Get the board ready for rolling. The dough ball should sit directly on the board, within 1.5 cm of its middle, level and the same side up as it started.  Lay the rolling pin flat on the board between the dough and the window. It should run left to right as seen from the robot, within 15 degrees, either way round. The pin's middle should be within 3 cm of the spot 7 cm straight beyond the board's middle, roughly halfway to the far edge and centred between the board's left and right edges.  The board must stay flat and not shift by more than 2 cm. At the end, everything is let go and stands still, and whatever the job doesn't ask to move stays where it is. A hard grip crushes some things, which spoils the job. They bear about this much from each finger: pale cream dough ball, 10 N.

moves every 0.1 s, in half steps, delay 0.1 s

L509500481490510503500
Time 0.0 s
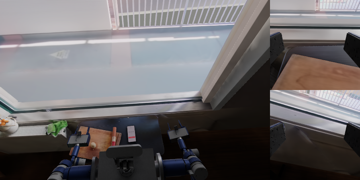C555 R581815379494540591596476517086e604793239 L385812368496538592600499505087e387794225

R494496498 L521498459482520505500
R494496498 L525500450478526507492
R496498500 L525504448476526506492
R496498500 L527508450479532511492
R496498500 L526500464483524509495e224222781
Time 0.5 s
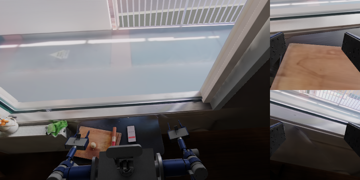C555 R581815379494540591596476517086e604793239 L387812358507552585600502491079e349778231

L549498457480530507500e334258748
L562494472486526501500e425352672
L589502458478532493494e472416592
L586512441472534496494e496454524
L556520431468532502494e501468488
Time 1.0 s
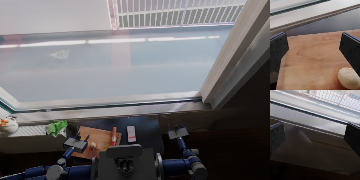C555 R581815379494540591596476517086e604793239 L390813351516564576596508473073e318741260

L536522432468528504495
L517514461482514503500
L514514467484512503500
L514514465484516505500
L514514463484514503500
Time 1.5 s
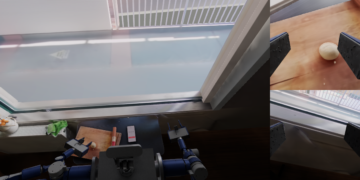C555 R581815379494540591596476517086e604793239 L397817339526578557588505453068e319737258

L509508479490508501500
L507508482492506501500
L507508480492508501500
L507508480492508501500
L507506484492506501500
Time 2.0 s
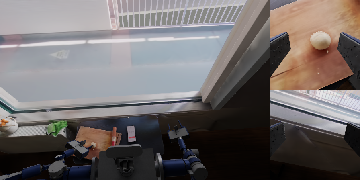C555 R581815379494540591596476517086e604793239 L399820334528583548584502446068e319737260

L507504486494506502500
L505504486494506502500
L505504486494504502500
L505504486494504500500
L505504488496504500500
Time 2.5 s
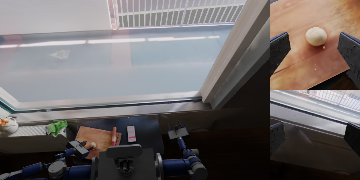C555 R581815379494540591596476517086e604793239 L401821332529586542581501442068e318738262

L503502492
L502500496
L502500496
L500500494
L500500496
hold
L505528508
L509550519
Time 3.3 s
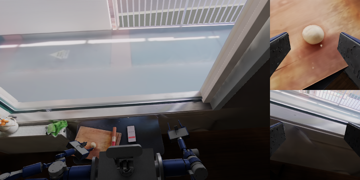C555 R581815379494540591596476517086e604793239 L401822331530586541581500441068e319739263

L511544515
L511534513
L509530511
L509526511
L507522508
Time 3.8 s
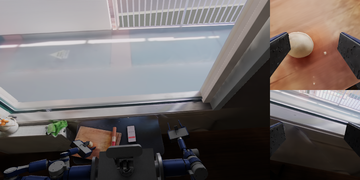C555 R581815379494540591596476517086e604793239 L403832335530586541581500441068e319745270

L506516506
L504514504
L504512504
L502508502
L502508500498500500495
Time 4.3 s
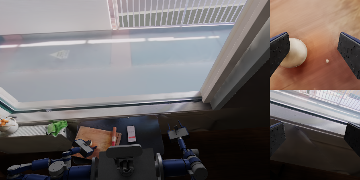C555 R581815379494540591596476517086e604793239 L405835338530586542580501440068e320748274

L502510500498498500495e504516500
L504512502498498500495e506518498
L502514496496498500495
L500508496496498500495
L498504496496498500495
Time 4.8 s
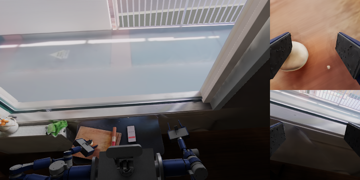C555 R581815379494540591596476517086e604793239 L406836340530585542579502439061e321750274

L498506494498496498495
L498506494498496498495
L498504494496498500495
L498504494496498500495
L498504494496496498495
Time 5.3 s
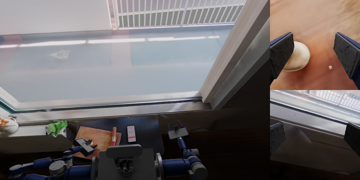C555 R581815379494540591596476517086e604793239 L406836340530585543579503439056e321750274

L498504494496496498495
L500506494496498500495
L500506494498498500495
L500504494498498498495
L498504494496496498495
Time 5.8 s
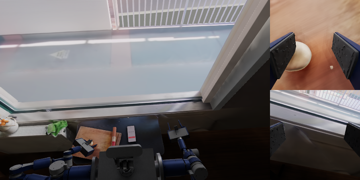C555 R581815379494540591596476517086e604793239 L405836340530585543579503439051e321750274

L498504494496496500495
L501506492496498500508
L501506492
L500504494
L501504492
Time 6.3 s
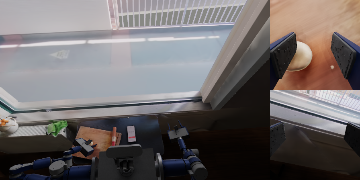C555 R581815379494540591596476517086e604793239 L405836340529585543579504439048e321750274

L499482490496496498514
L495462490496496498500
L477450486496496498500
L465438488
L463458490500496500505
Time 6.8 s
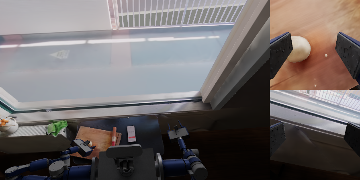C555 R581815379494540591596476517086e604793239 L403829336530587539581499441062e320745270

L468484494500496500505
L474496494
L480496497
L484496497
L488496497
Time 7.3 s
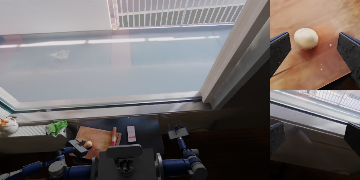C555 R581815379494540591596476517086e604793239 L397825334530587540581499442066e319738261

L490498497
L490498497
L488496497
L488496497
L494498500
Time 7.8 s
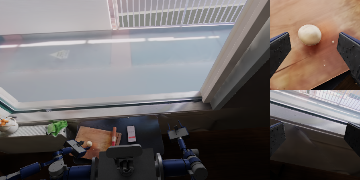C555 R581815379494540591596476517086e604793239 L394824333530587539581499442066e319736258

hold
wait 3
L501524512
L505542522
L507536518
L509528515500502500500
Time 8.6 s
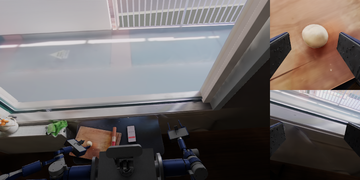C555 R581815379494540591596476517086e604793239 L393829337529587540582499442066e319738261

L509526513
L507522510
L505518508
L506516506
L506512504
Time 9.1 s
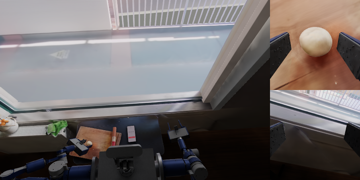C555 R581815379494540591596476517086e604793239 L395834340529587540581499442066e319742266

L504508504
L504508504500502500495
L504510504500502500495
L504510504500500500495
L502508504500500500495
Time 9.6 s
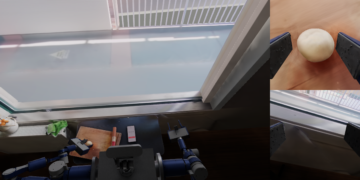C555 R581815379494540591596476517086e604793239 L396837341530587540581499441062e319744268

L502504500500500500495
L502500500500500500495
L500500500500500500495
L500500500500500500495
L500500500500500500495
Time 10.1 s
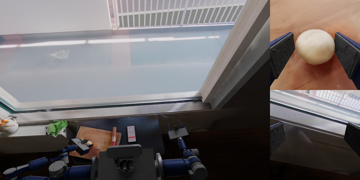C555 R581815379494540591596476517086e604793239 L396838341530587540581499441054e319745269

L500500500500500500495
L500500500500500500495
L500500500500500500495
L500500500500500500495
hold
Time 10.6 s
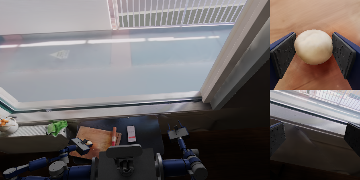C555 R581815379494540591596476517086e604793239 L396838341530587540581499441047e319745269

hold
hold
L506488500
L512476501502502500500
L524480504
L536484506
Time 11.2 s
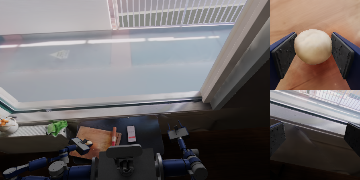C555 R581815379494540591596476517086e604793239 L397836341529587540581500441046e319745270

L542492509
L538498506
L526502504
L520506503
L518508503
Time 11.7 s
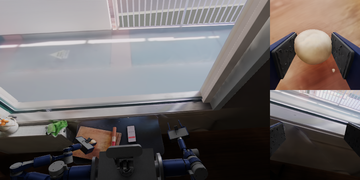C555 R581815379494540591596476517086e604793239 L406834343530587540581500441045e321750277

L518508501
L514508501
L510506501
L506506500
L504508500
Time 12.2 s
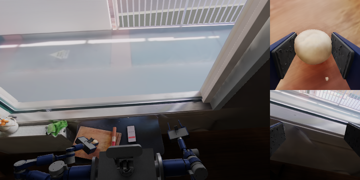C555 R581815379494540591596476517086e604793239 L409836343530586540580500440045e323753281

L504510500
L504510500
L502506500
Le502510494
Le502508494
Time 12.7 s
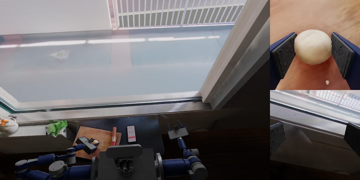C555 R581815379494540591596476517086e604793239 L410838343530586541580500441045e323755281

hold
hold
hold
hold
hold
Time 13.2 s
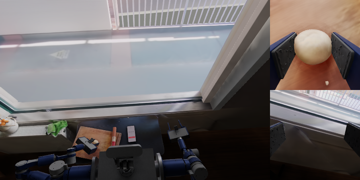C555 R581815379494540591596476517086e604793239 L410838343530586540580500441045e323755281

L500498500500500500525
L500498500500500500525
L494484494500500500508
L489468485
L493450478496490502500
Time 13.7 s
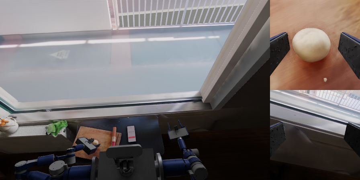C555 R581815379494540591596476517086e604793239 L410836342530587540580499440070e324755282

L500438474492480503500
L529448484490476503500
L555464493488474505500
L546478499492484503500
L548486503494484502500
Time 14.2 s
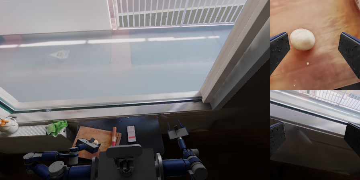C555 R581815379494540591596476517086e604793239 L415824338520591537590498457070e331761296

L560490502490476503500e601554611
L552490501492486503500e585544580
L554494499492486501495
L564494502490476503495
L552494501492484501500
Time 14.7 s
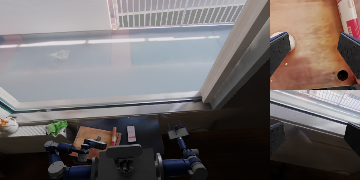C555 R581815379494540591596476517086e604793239 L428822338510594532597497476067e351770317

L548496501492486501500
L548498503490480503500
L552496501492484503500
L528498500496492502500
L522500501496494502500
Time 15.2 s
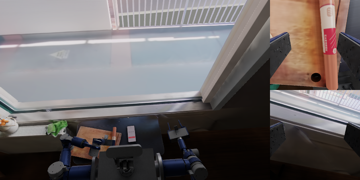C555 R581815379494540591596476517086e604793239 L441822339504597526600498491066e372773329

L524500502496490502500
L526498500496492500500
L520500499496494502500
L516500501498494502500
L512500501498496500500
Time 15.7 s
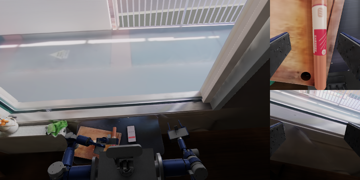C555 R581815379494540591596476517086e604793239 L446822339501597522600499499066e380773332

L510500501498496500500
L510500501
L510500501498496500500
L510500501
L506498500
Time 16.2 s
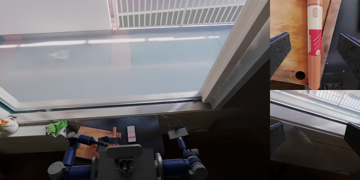C555 R581815379494540591596476517086e604793239 L449822339500598521600499502066e384773332

hold
hold
hold
L498528502
L498550506
L496544504498500502500
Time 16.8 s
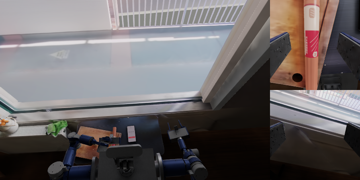C555 R581815379494540591596476517086e604793239 L450825340501598521600499502066e384774332

L496534504
L500530504
L500528504
L500522504
L498518504
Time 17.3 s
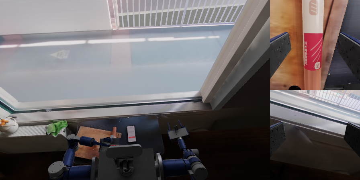C555 R581815379494540591596476517086e604793239 L449834341500598520600500502066e381776329

L498514502500502500500
L500510502
L500510502500500500480
L500510502500500500480
L500510502500500500492
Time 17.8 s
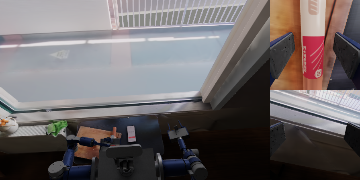C555 R581815379494540591596476517086e604793239 L449837341500598520600500502052e380777328

L500508502
L500504500500500500460
L500502500500502500460
L500500500500502500471
L500500500500500500470
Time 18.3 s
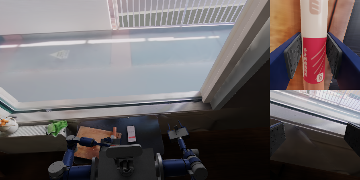C555 R581815379494540591596476517086e604793239 L449838342500598520600500502031e380777328

L500500500500500500470
hold
L500486500
L500472500502502500490
L492460505502484500490
L483454509500468500490
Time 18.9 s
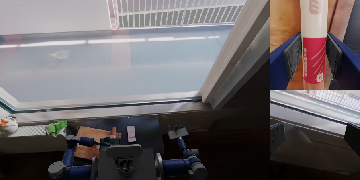C555 R581815379494540591596476517086e604793239 L448835342499598520600501504031e380777329

L477462513500462498490
L473472514500462498490
L469484514500462500490
L467490516500462500490
L465496518500460500490e486496499
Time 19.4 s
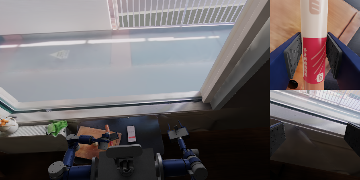C555 R581815379494540591596476517086e604793239 L441827345493598519593500537031e381776329

L463500518500460500490e484494499
L461500520500462500490
L459498519500462500490
L459500519500460500490
L459500519500460500490
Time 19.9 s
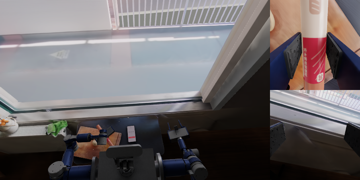C555 R581815379494540591596476517086e604793239 L431827350487598516574499567031e377776328

L459500519500462500490
L459500519500462500490
L461502518500460500490
L461504518500460500490
L463510516500462500490e482496495
